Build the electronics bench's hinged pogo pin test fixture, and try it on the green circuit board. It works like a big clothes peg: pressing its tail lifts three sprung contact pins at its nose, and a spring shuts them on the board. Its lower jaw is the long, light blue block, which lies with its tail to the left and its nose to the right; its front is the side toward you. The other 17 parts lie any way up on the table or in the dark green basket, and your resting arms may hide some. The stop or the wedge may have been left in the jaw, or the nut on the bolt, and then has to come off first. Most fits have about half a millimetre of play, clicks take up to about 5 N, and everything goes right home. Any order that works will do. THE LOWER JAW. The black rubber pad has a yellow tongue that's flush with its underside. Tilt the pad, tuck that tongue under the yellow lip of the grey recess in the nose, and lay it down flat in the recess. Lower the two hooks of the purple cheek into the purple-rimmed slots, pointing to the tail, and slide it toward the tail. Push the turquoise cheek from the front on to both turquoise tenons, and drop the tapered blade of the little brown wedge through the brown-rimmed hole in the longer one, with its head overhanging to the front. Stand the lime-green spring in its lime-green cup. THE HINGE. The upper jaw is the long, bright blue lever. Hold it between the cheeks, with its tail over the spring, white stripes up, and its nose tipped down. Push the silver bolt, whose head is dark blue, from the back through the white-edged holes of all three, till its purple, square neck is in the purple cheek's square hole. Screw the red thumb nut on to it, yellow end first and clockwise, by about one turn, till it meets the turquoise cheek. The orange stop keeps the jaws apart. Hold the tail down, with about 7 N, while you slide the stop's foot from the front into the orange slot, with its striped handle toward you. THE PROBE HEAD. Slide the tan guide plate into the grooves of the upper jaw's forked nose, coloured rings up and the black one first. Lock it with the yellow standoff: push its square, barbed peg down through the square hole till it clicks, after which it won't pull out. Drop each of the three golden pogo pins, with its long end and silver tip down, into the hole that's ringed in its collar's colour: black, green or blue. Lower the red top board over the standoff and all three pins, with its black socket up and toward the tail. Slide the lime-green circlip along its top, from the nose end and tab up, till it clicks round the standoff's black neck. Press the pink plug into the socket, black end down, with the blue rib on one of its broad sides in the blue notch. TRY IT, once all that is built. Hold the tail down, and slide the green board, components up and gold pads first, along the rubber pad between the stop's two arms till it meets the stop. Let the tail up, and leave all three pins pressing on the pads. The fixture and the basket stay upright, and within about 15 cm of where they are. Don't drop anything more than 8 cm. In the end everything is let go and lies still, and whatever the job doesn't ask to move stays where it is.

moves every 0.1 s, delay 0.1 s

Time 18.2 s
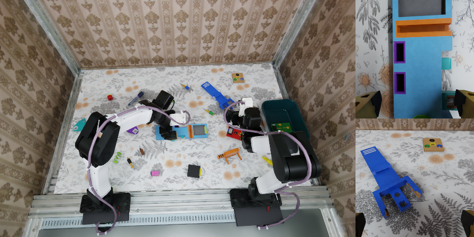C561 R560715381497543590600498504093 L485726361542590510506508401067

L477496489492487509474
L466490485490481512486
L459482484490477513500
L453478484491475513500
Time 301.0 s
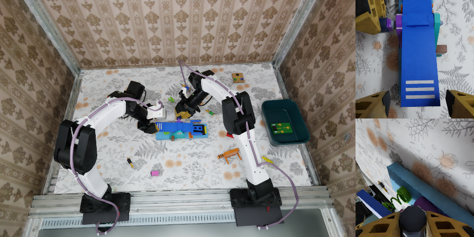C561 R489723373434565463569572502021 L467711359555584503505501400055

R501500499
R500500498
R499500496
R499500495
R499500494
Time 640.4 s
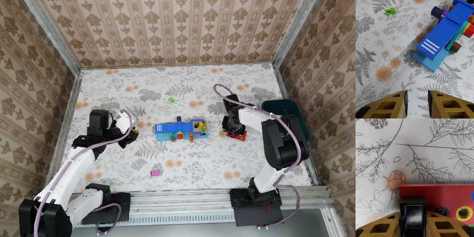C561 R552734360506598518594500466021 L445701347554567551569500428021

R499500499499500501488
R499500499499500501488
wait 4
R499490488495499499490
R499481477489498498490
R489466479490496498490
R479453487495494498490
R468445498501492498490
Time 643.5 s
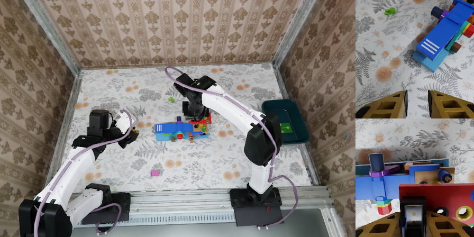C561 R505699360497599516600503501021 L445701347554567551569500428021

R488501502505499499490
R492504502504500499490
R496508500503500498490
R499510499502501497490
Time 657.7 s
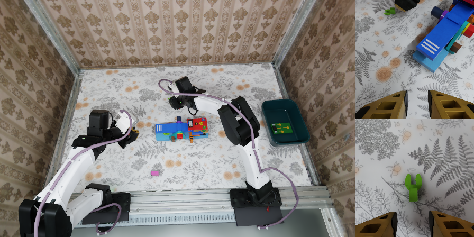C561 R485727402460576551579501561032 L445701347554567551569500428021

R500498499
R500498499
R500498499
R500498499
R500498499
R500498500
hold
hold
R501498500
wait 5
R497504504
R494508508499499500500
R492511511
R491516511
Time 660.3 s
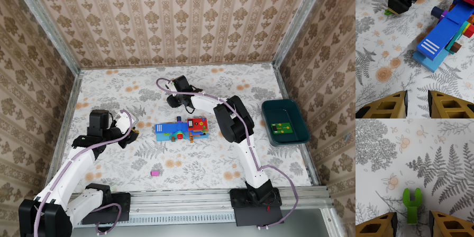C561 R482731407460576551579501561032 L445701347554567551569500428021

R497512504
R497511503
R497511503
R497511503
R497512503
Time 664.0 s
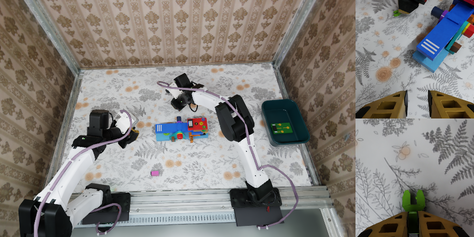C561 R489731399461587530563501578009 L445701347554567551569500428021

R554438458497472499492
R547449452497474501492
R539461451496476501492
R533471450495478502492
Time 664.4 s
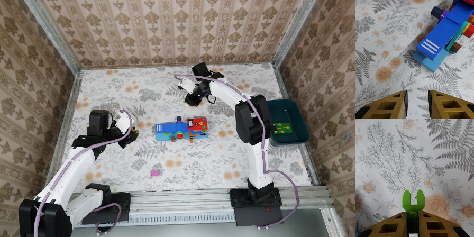C561 R504715392457588521545501589009 L445701347554567551569500428021

R523478459495482502492
R523476458496484504492
R524472457498484505492
R529468452498483506492
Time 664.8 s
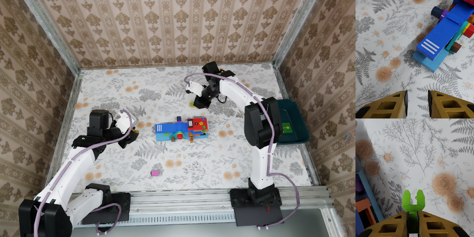C561 R511712384454588511531504595009 L445701347554567551569500428021

R522471462499487506492
R520472460500486507492
R519475455500485508492
R519478455499486508492
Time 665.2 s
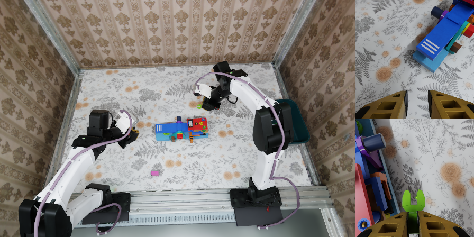C561 R518706377450587507519503598009 L445701347554567551569500428021

R518476457501486509492
R514478457502484510492
R511484459502485510492
R508488464503487509492
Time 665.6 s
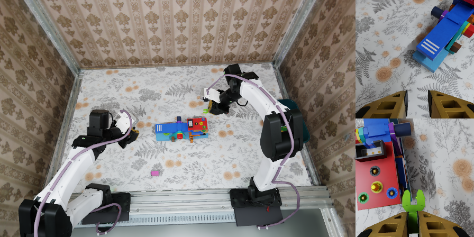C561 R524702369445584503507501600009 L445701347554567551569500428021

R503494472503490508492
R499497478503493507492
R495500481501495506492
R493499484500497506492
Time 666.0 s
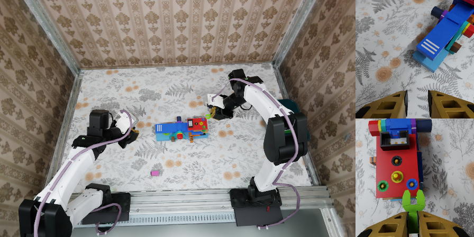C561 R525705364443582499500501600009 L445701347554567551569500428021

R492498485500497505492
R493496486500498505492
R494497486500498505492
R494498486499498505492
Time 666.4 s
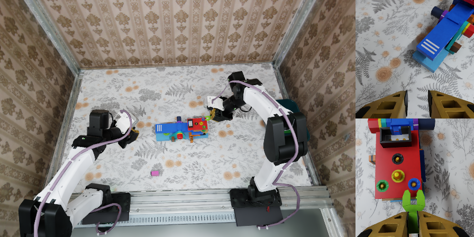C561 R525707364443582500499500600009 L445701347554567551569500428021

R494497486499498505492
R494498486499498505492
R494500485498498504492
R495500485498498504492
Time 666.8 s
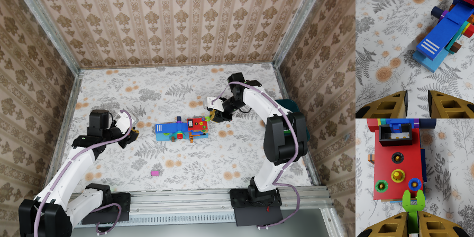C561 R525708364442582500499500600009 L445701347554567551569500428021

R495498486498498504492
R495497486498499504492
R495496486498499504492
R495496486498499504492
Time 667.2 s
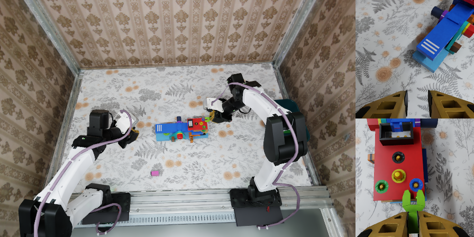C561 R525709364442582500499500600009 L445701347554567551569500428021

R496495486498499504492
R496494488499499504492
R498494491
R498495495
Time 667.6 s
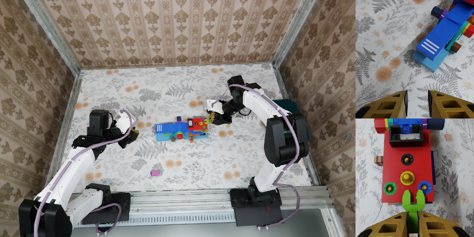C561 R524709361440580498498501600009 L445701347554567551569500428021

R499496497
R500499498
R501500498
R501500498
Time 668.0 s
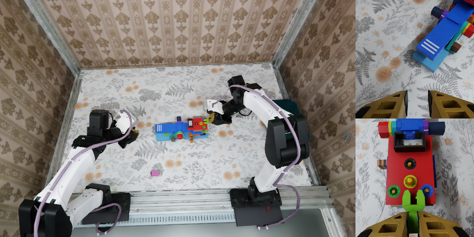C561 R523708361439579498498500600009 L445701347554567551569500428021

R501501498
hold
hold
hold
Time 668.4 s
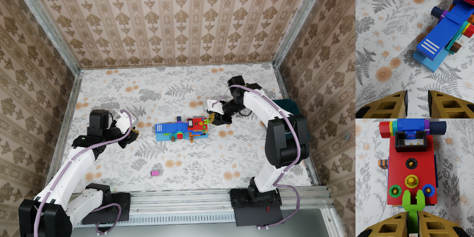C561 R523708360439579498498501600009 L445701347554567551569500428021

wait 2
R499501501
R498501503501501500492
R498502503
R497503503
R497503503
R496503503
R496503505
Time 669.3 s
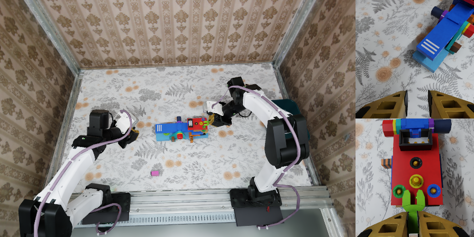C561 R523709359439579496497503600009 L445701347554567551569500428021

R496501507
R496501507
R496501506
R496501506
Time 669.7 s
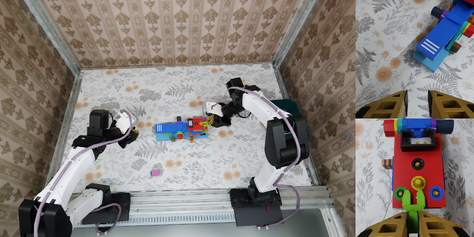C561 R522709359439579497497502600009 L445701347554567551569500428021

R497501506
R497501506
R496501507
R496501507
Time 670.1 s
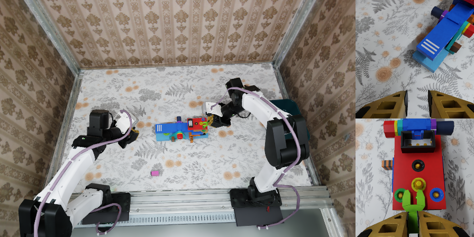C561 R522709359439579497497502600009 L445701347554567551569500428021

R496501506
R496501506
R496501505
R496502505
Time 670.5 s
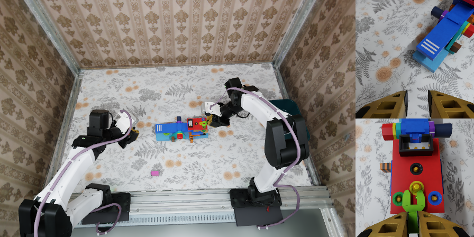C561 R521709359439579497497501600009 L445701347554567551569500428021

R496502504
R496502504
R496502504
R496502503
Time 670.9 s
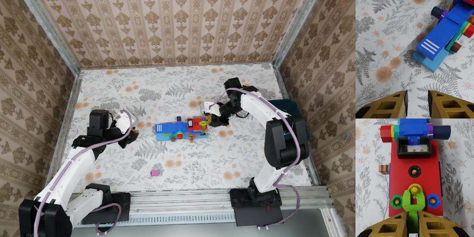C561 R520709359439579498498501600009 L445701347554567551569500428021

R495502503
R496502502
R497502502
R498502502
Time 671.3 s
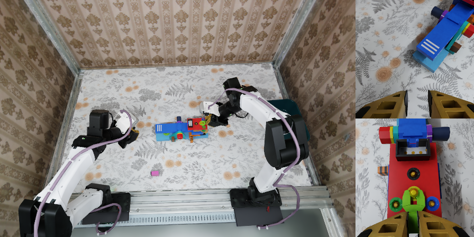C561 R519709360439579498498500600009 L445701347554567551569500428021

R498502502
R498501502
R499501502
R499501502
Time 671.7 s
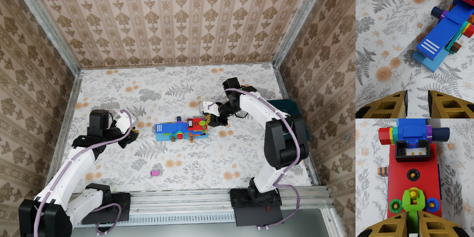C561 R519709360439579499498501600009 L445701347554567551569500428021

R499501501
hold
hold
hold
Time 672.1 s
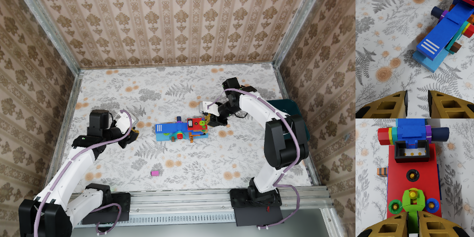C561 R519709360439579499499501600009 L445701347554567551569500428021

hold
R497500500499499501504
R494498499500499503500
R492497499500498504500
R490497499500498505500
R490496499499498506500
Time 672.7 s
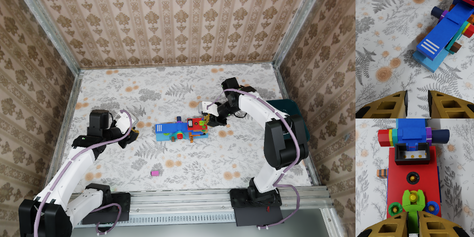C561 R518709360439579499498500600009 L445701347554567551569500428021

R489495499498497507500
R488495498498497508500
R486494498498497508500
R488494500499497508500
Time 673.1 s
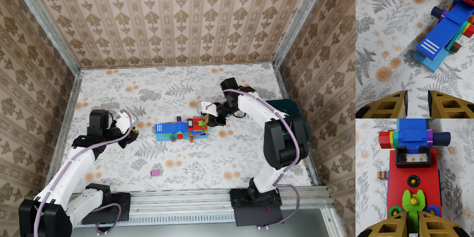C561 R517709360439579499497500600009 L445701347554567551569500428021

R488494499498497508500
R488495498498497508500
R488494498498497508500
R488494498498497508500
R488494498498497508500
R488494498498497508500
R489494499498498508500
R489494498498498507500
R489494498498497507500
R489494498498497507500
R489494498498498507500
R489494499498498507500
R489494499498498507500
R497498499499499503490
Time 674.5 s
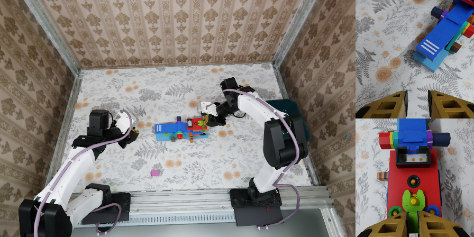C561 R517709360438579498497500600009 L445701347554567551569500428021

R505501501500501498491
R505501501500501498514
R505501501500501498510
R504501501500501499508
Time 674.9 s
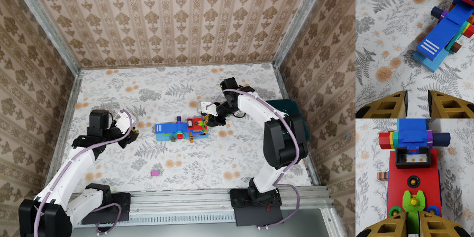C561 R517709360438578498497500600020 L445701347554567551569500428021

R505501502
R510495499499501498500
R516490496497501498500
R519484499499501498500
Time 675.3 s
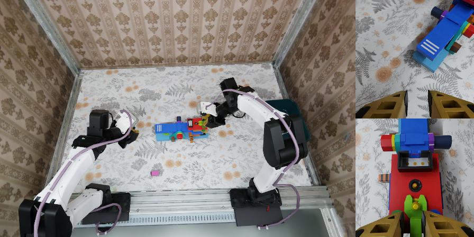C561 R517709359438578496496501600019 L445701347554567551569500428021

R520479503502501499500
R518483504
R514487502
R510490499
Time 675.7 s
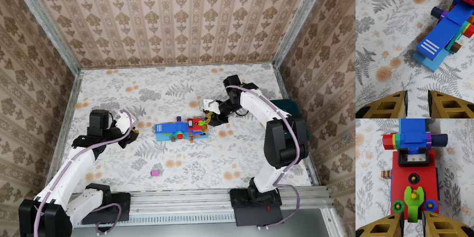C561 R519706360438578497497502600019 L445701347554567551569500428021

R509490500
R509490501
R509490501
R508491501
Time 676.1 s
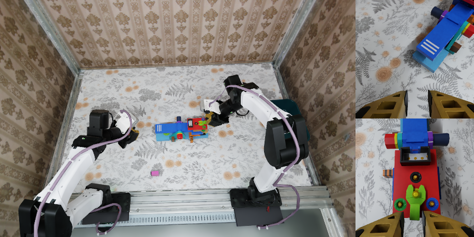C561 R520705360438578496497502600019 L445701347554567551569500428021

R506493501
R504497501
R502501500
R502503500
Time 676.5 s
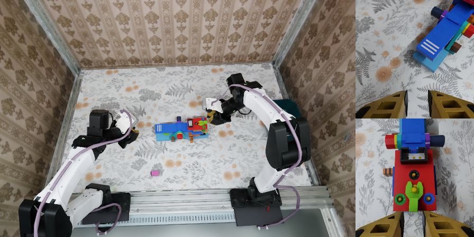C561 R521703360438578498497500600019 L445701347554567551569500428021

R501503500
R501503500
R501503500
R501503500
R501502500
hold
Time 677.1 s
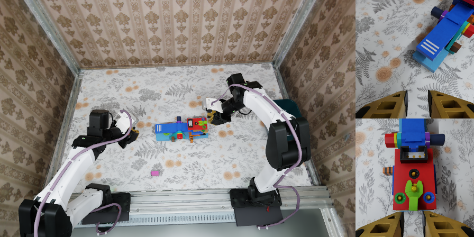C561 R522703360438579498497500600019 L445701347554567551569500428021

hold
hold
L496508492495501507519
L493516484491502514519
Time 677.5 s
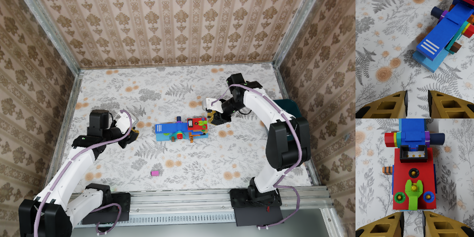C561 R522703360438579498497500600019 L445701347553567551569499428029

L495517479489505520511
L499514477488508524500
L502511476489510525500
L502510474490510525500
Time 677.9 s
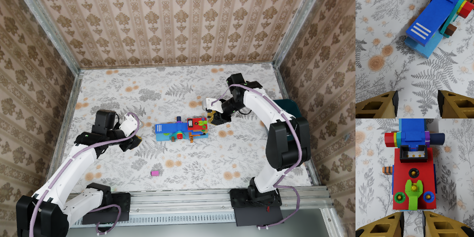C561 R522703360438579498497500600019 L447704341544580540563504422039

L503510471491509524500
L504510470491509524500
L505509470491509523500
L505509470490508523500
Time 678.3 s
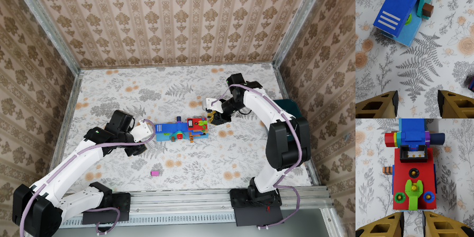C561 R522703360438579498497500600019 L453706332533590528548510413039

L506510470490507523500
L506510469491507523500
L505512470491507522500
L504512471492508522500
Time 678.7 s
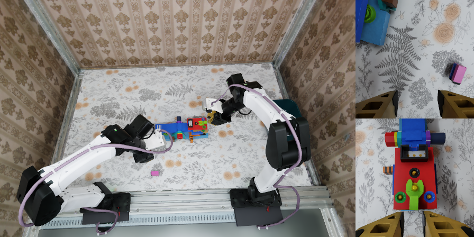C561 R522703360438579498497500600019 L460708323519597517533510406039

L504513473492508523500
L504514474493508522500
L498509482495504518500
L495510486496503516500
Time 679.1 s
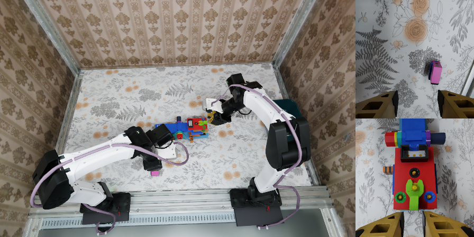C561 R522703360438579498497500600019 L466713315504600507519506402039

L495509489496503515500
L497510489496505515500
L496510489496504514500
L493508491497504513500
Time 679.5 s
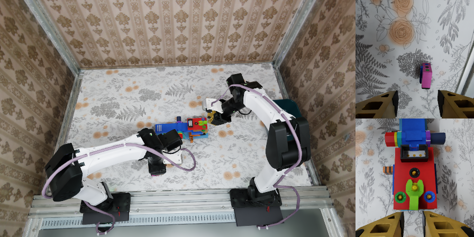C561 R522703360438579498497500600019 L469716313498600503514504401039

L492507493498503512500
L491505494499502512500
L489505495498502512500
L488506495498502512500
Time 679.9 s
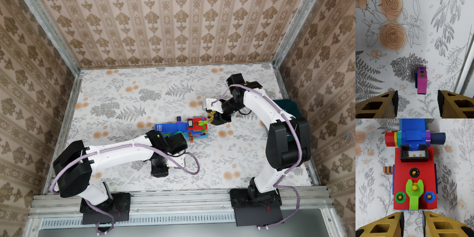C561 R522703360438579498497500600019 L470719311493600502510503401039

L486507495498502512500
L486506494498502511500
L486503495499502510500
L486502496499501509500
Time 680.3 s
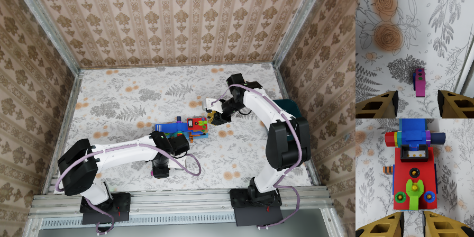C561 R522703360438579498497500600019 L470720311491600501510502400039

L486501497499501509500
L486501497499501509500
L486501496499501509500
L486501496499501509500
L488501497499501508500
L491499498499500506500
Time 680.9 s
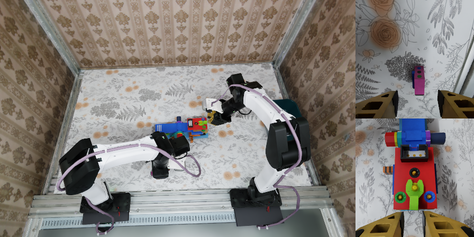C561 R522703360438579498497500600019 L468721310486599500509501400039

L494498499500500503500
L497498499
hold
hold
